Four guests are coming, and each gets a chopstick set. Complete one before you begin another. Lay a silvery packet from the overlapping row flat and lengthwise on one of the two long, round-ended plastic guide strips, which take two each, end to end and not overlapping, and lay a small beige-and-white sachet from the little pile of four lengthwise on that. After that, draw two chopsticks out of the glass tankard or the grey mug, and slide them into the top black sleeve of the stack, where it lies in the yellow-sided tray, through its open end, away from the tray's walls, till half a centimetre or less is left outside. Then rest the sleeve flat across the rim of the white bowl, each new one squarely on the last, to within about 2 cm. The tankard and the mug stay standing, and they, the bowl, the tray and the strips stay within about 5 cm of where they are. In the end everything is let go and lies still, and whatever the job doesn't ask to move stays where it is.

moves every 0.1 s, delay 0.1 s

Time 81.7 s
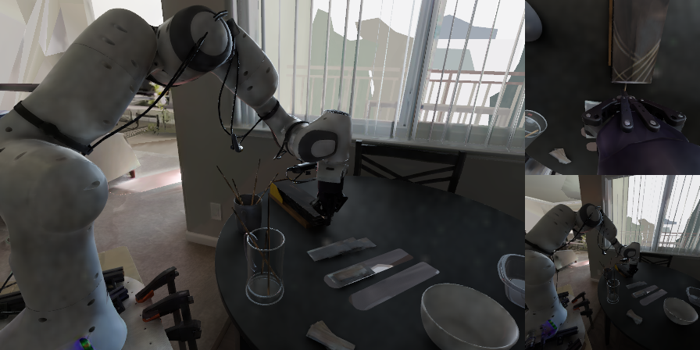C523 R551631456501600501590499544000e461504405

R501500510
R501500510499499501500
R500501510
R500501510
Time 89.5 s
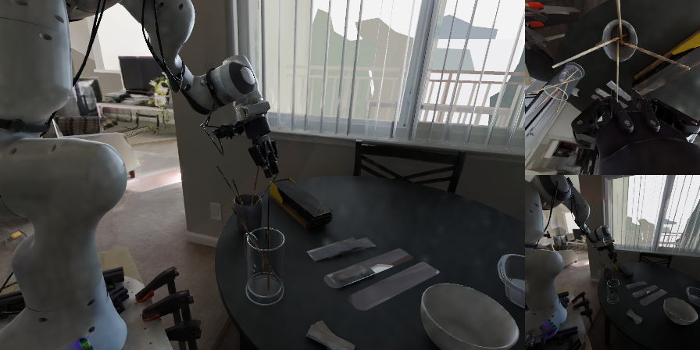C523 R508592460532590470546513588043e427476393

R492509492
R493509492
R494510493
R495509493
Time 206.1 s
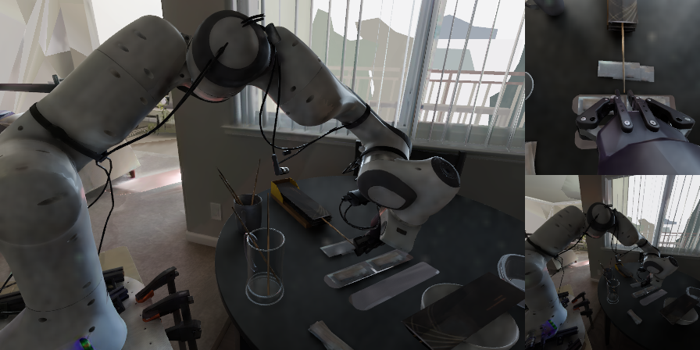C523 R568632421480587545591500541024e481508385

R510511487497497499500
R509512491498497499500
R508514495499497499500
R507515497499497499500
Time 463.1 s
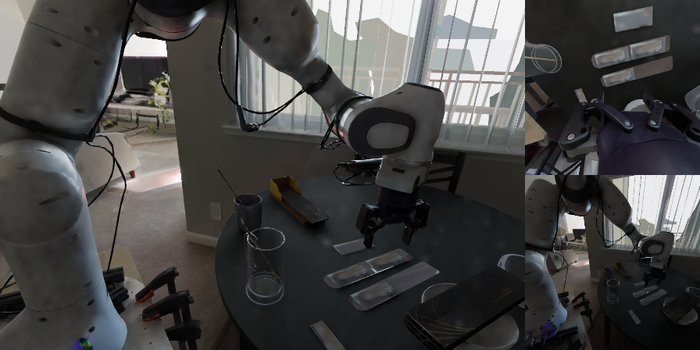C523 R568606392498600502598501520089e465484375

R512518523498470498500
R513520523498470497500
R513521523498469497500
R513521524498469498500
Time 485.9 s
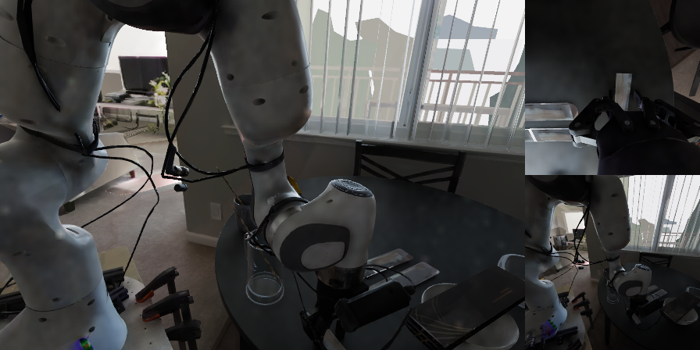C523 R534641361500600500410500457053e472483344

R501499500500500500464
R500499500500500500464
R500499500500500500467
R499498501500500500477
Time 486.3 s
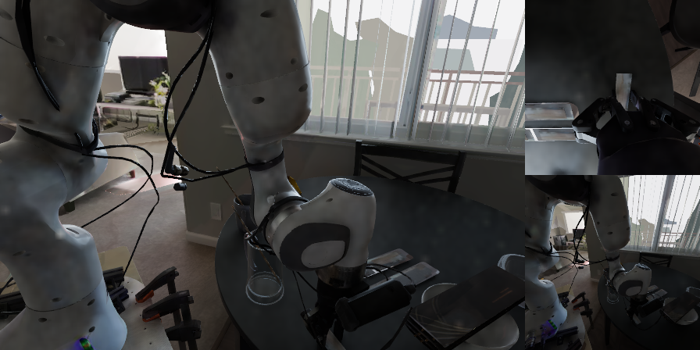C523 R534641361500600500410500457035e471483344

R498499501500500500486
R499499501500500500487
R499499501500500500487
hold
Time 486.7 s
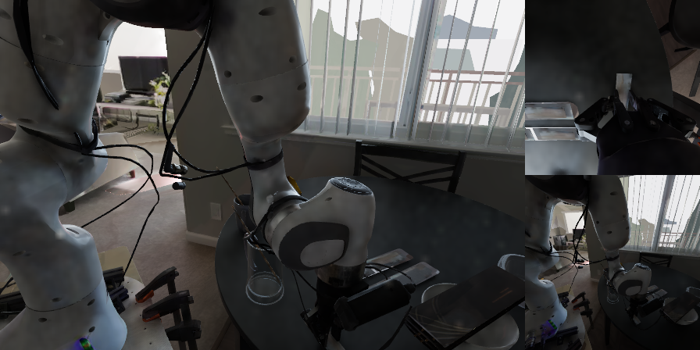C523 R534641361500600500410500457030e471482344

hold
R500492501
R500484501
R509477508500508500490
R517472514500516501490
R526474521500522502490
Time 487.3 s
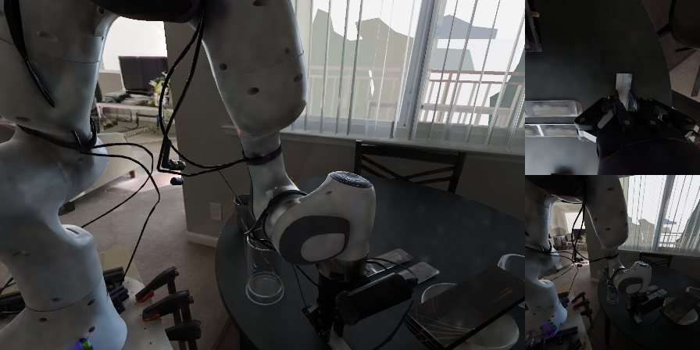C523 R536637361502600500409502459030e469481345

R535479527501525502490
R528488524501519502490
R530494527501520503490
R533499528501523503490
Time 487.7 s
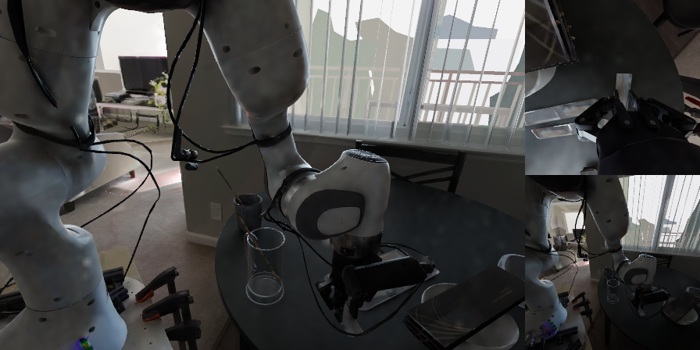C523 R544629367503600499402503479030e467479347

R528502522501519504490
R533505525501520503490
R536506526501522503490
R530508522501518503490
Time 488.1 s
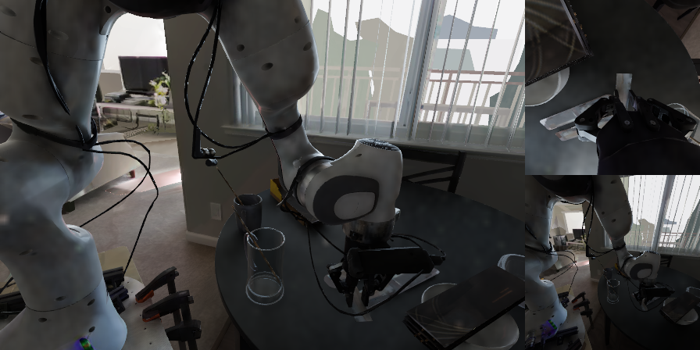C523 R551627373503600499400503499030e469481350

R533508525501519504490
R536508528502522504490
R530508523501518504490
R534509526501520503490
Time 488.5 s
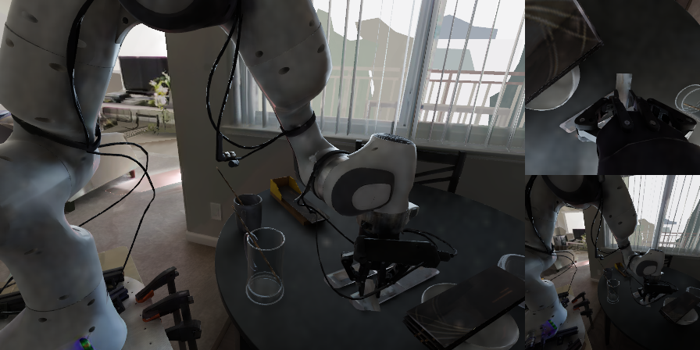C523 R559626379503600499402503518030e473484354

R537509528501522503490
R530510524501518503490
R533510527501519503490
R536510528502522504490
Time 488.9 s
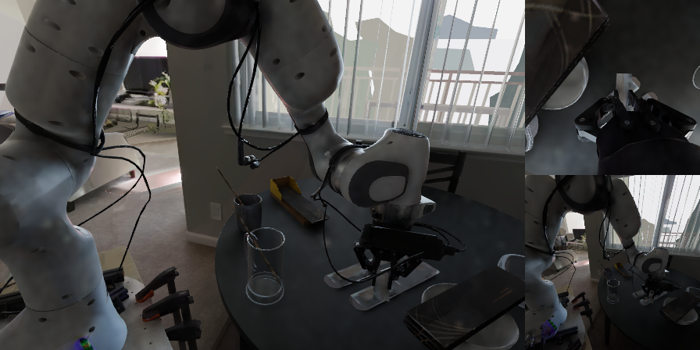C523 R568625384503600499407504536030e477488357

R530510524501518504490
R534511527501519503490
R536512529501521503490
R529512525501517503490
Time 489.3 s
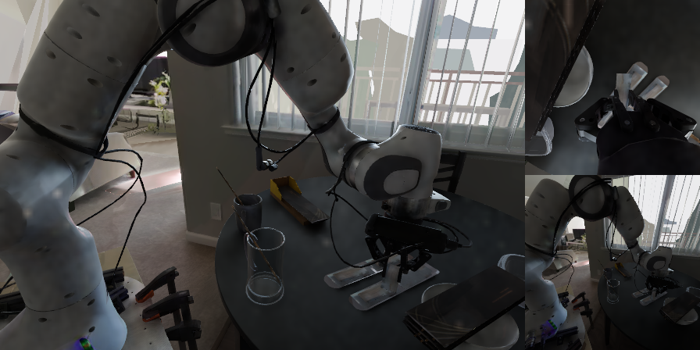C523 R576625390503600499415503553030e480493361

R533513528501519503490
R536514530501521503490
R530514525501517503490
R533516528501519503490
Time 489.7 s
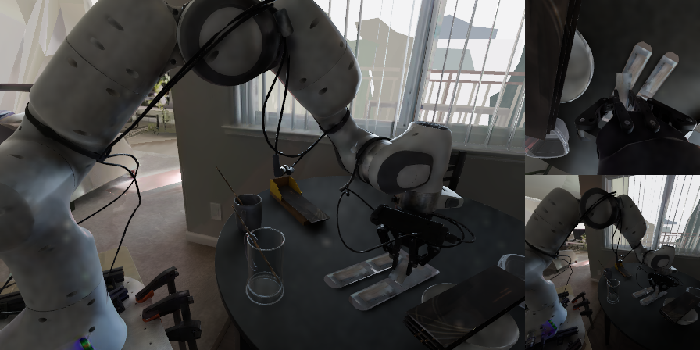C523 R585624396503600499427503568030e484500365

R533518529502520503490
R529517526502517503490
R527522525501516503490
R523525523501515503490
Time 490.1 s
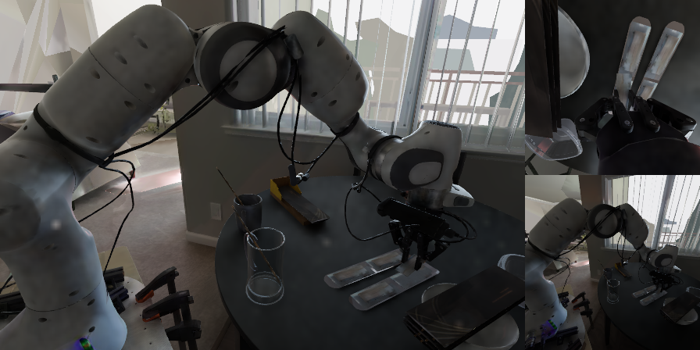C523 R593625401503600499440502580030e488508369

R520526522501514503490
R517526521501512503490
R513522517501508503490
R508521514501505503490
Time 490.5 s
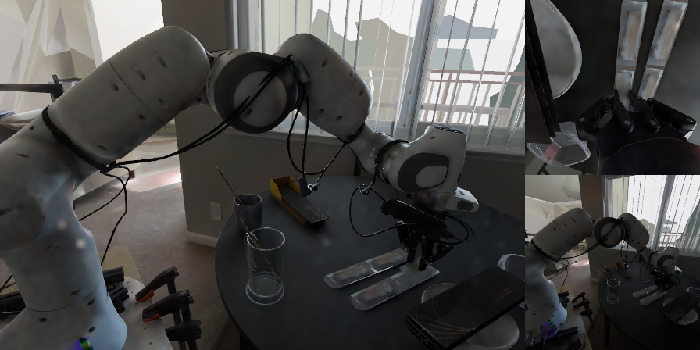C523 R598629405503600499452502587030e491516371

R504520512501502503490
R501521510501501503490
R499521510501501503490
R498521510501501503490
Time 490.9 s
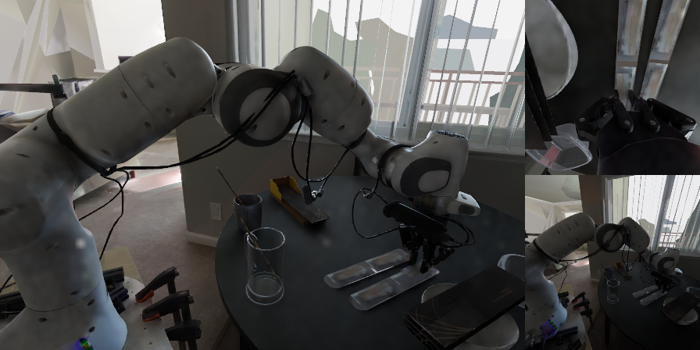C523 R600632406503600499454502589030e492521372

R498521510501500503490
R498518510
R498515510
R498513509
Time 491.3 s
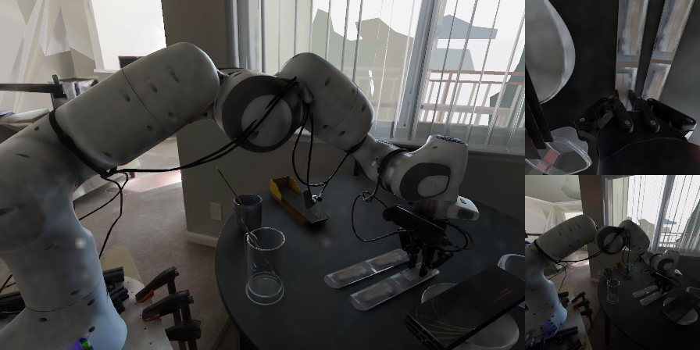C523 R600635406502600499454502589030e493523372

R498511509
R497511509
R498510508
R500507506
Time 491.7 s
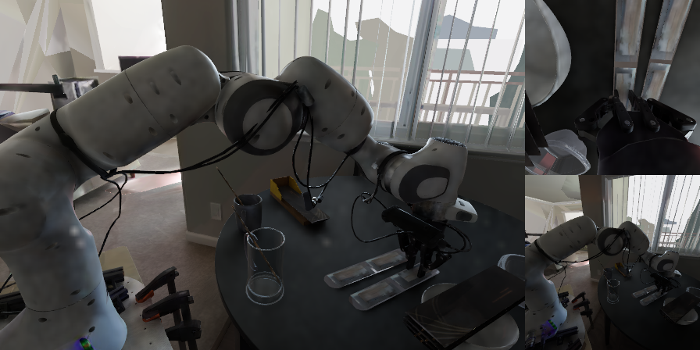C523 R599636407501600499455501589030e493525373

R501503503
hold
R501498498
R500497498
